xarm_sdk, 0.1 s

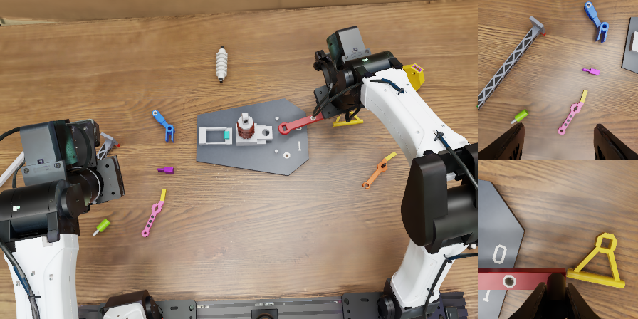R 431 -163 90, 25 5 -97, 29 -96 2, 15. L 245 285 238, 44 6 -90, 15 -99 0, 50. Camera 34 27 900, 33 2 -94, -4 -100 -4
right.set_servo_cartesian([431.0, -162.7, 90.2, 178.6, -15.0, 17.0])
right.set_gripper_position(136)
left.set_servo_cartesian([245.3, 284.8, 237.6, 179.9, -26.3, 8.6])
left.set_gripper_position(457)

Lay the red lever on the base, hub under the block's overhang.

right.set_servo_cartesian([434.5, -157.5, 82.8, 180.4, -15.5, 17.7])
right.set_gripper_position(0)
left.set_servo_cartesian([245.2, 284.8, 237.5, 179.8, -26.2, 8.6])
